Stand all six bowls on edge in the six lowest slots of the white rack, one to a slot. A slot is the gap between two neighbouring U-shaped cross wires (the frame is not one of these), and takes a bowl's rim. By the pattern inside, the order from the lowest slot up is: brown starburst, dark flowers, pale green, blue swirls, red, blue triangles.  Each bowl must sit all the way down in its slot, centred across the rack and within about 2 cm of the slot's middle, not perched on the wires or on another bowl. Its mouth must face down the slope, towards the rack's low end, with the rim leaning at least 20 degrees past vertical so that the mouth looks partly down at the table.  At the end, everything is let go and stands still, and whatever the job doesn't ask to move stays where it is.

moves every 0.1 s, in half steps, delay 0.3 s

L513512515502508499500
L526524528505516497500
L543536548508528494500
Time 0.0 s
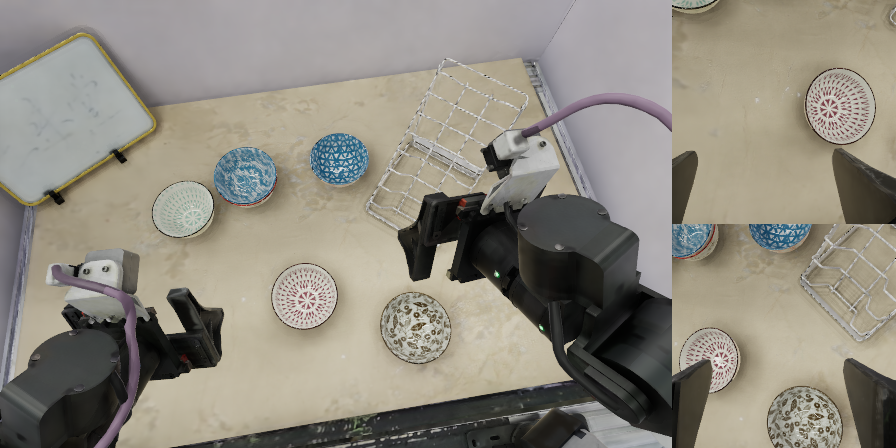C568 R530613298466553578594523526087 L451626274508561579598480506087

L558536564516538492500
L568528575523546487500
L576522579529550485500
L563500564527542486500
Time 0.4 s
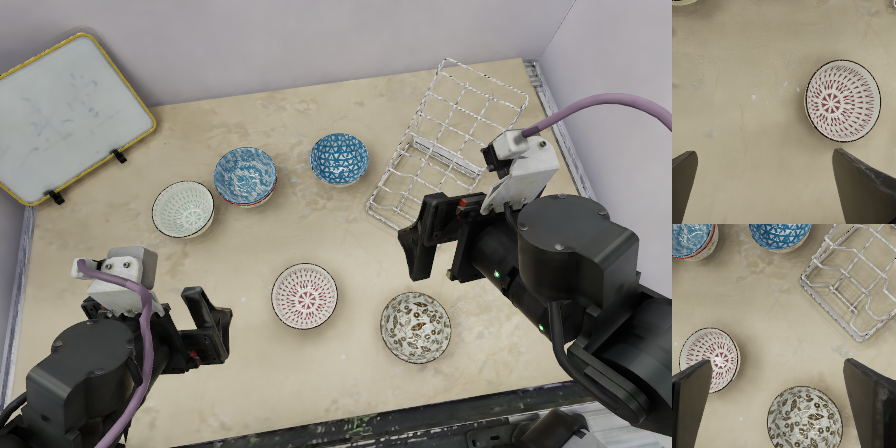C568 R530613298466553578594523526087 L454634277514564576598480499087

L566500562529542485482
L567500563530542487482
L560506556528536488486
L559520552525534490480
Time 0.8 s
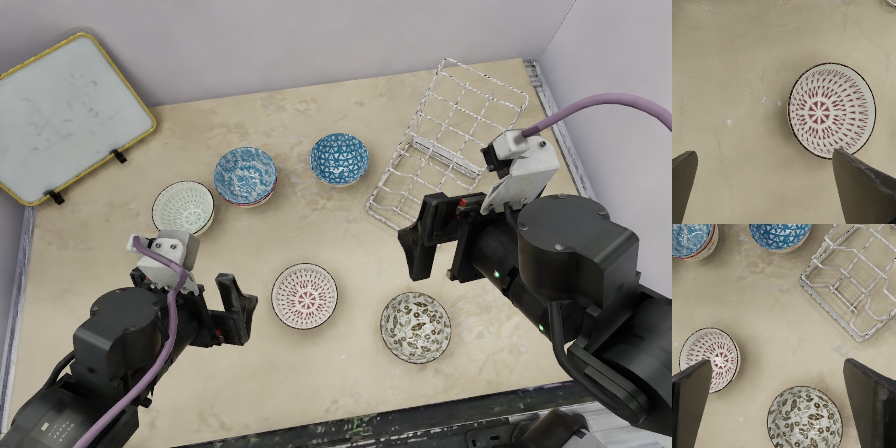C568 R530613298466553578594523526087 L461642285530560574595476481083

L558516546527532489481
L556514547527528489487
L547510541524524489500
L541502535522520490482
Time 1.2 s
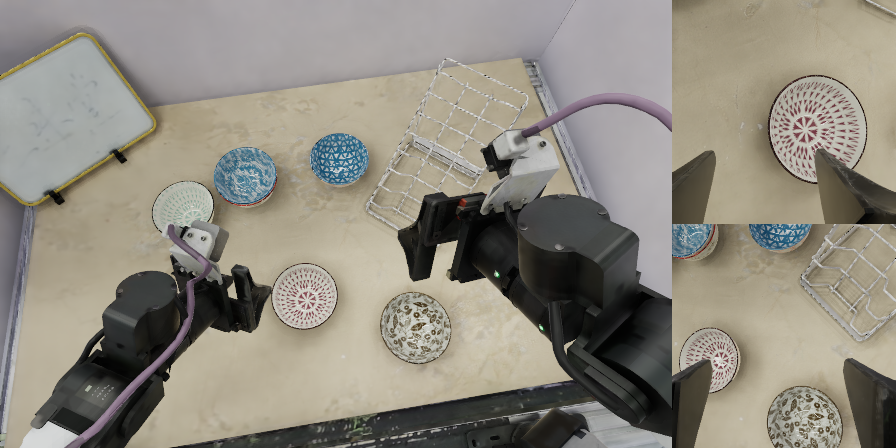C568 R530613298466553578594523526087 L468650291543555571590474466051

L535494530522516493481
L530492526520512494486
L525494519518510495500
L521496517515508494500
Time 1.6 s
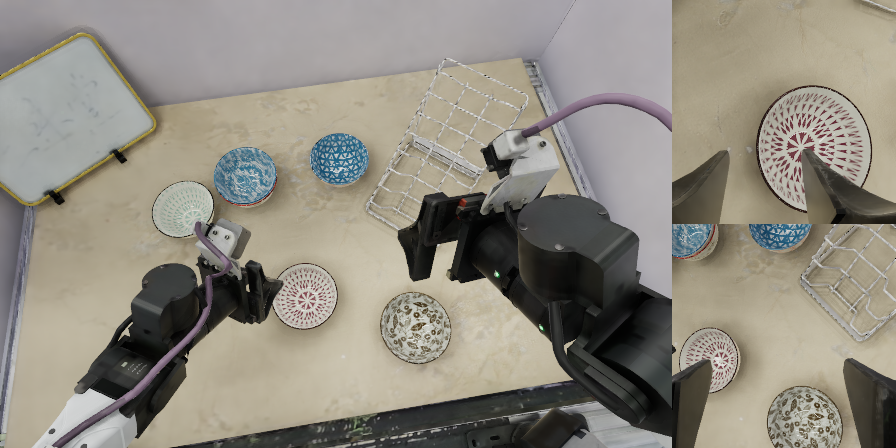C568 R530613298466553578594523526087 L473656294550552569587473458033

L522496514514510495500
L523496513512510497500
L525496512512510497500
L523494509511508495500
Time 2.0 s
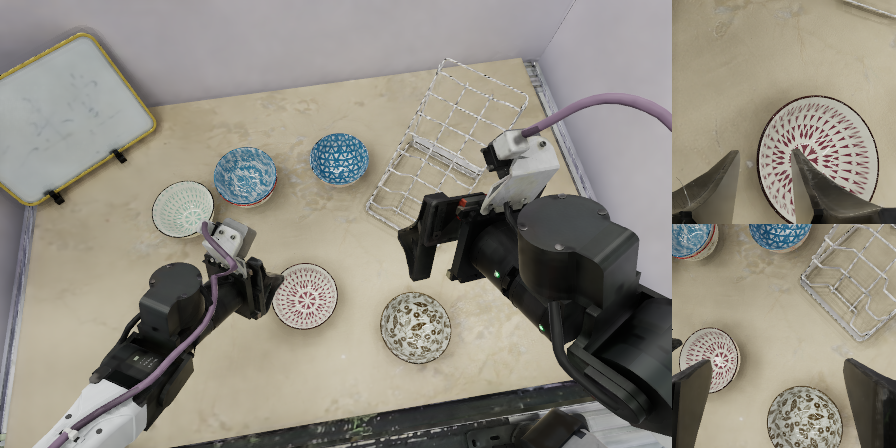C568 R530613298466553578594523526087 L474658296551550570586474456032

L521490505511508495500
L518486505509508496500
L518482505509508496500
L518484505509508496500
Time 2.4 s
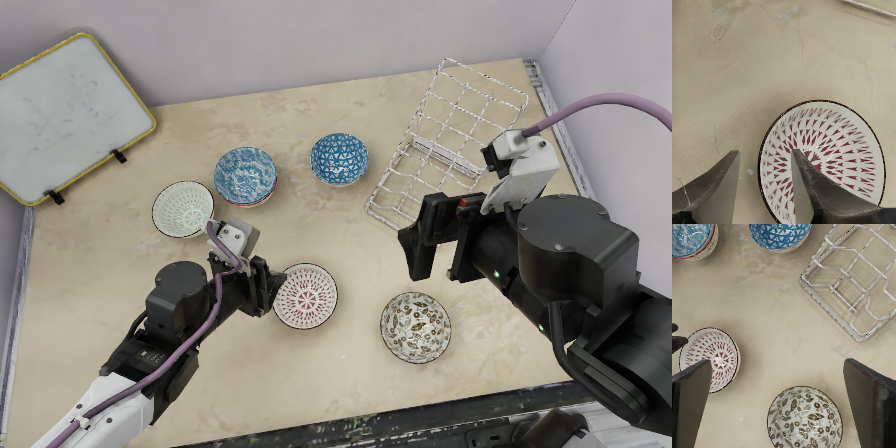C568 R530613298466553578594523526087 L474660297552549570585474455032

L518484505509508496500
L515486504508506497500
L511490502506504498500
L506494501
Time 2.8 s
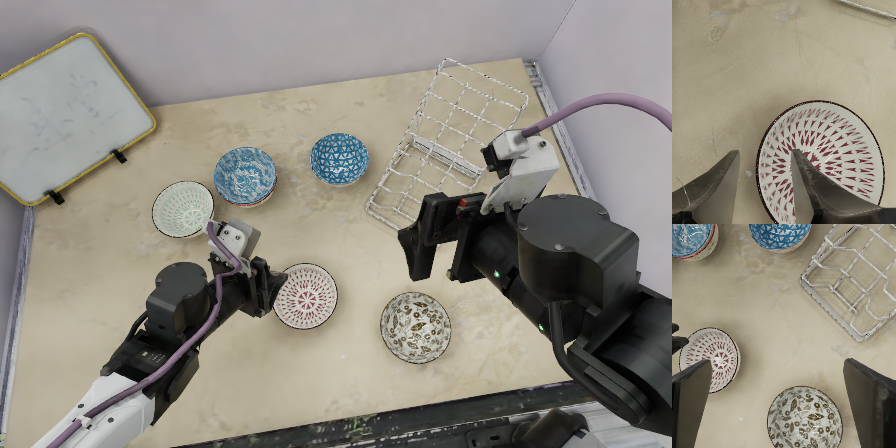C568 R530613298466553578594523526087 L475659297553547570585474453032

L501496502
hold
hold
hold
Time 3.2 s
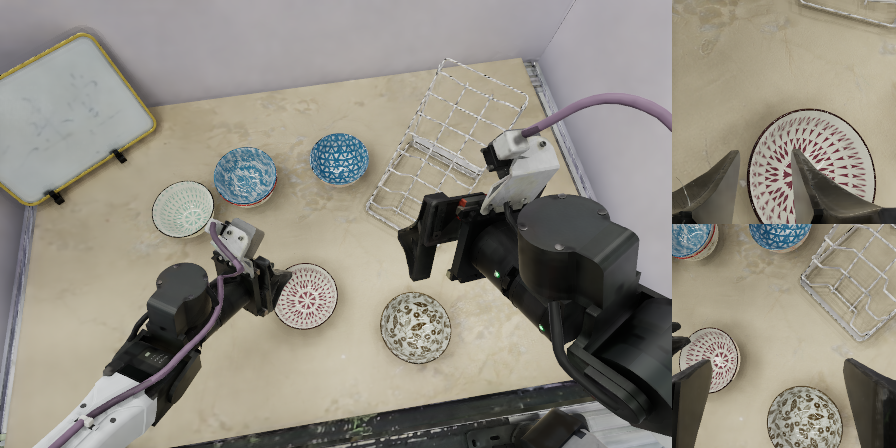C568 R530613298466553578594523526087 L477658298555544571583474451032

L496520501
L496536501
L493546500
L493540500
L495524503
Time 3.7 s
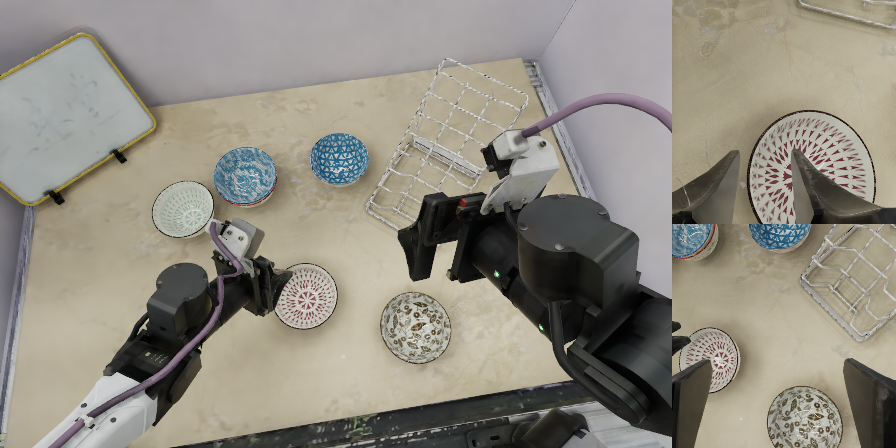C568 R530613298466553578594523526087 L477659298555544571583475451032

L496512508
L496514508
L495518506
L493516504
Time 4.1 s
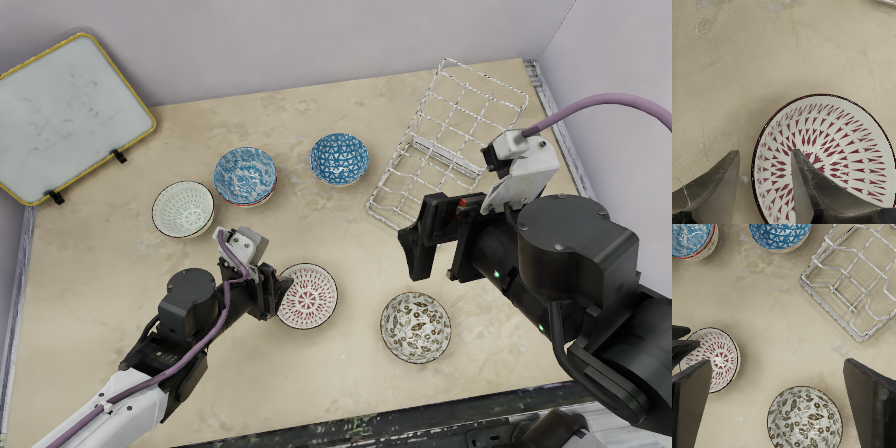C568 R530613298466553578594523526087 L477665297555546570583474451032

L493514504
L493514504
L493512504
L492508503
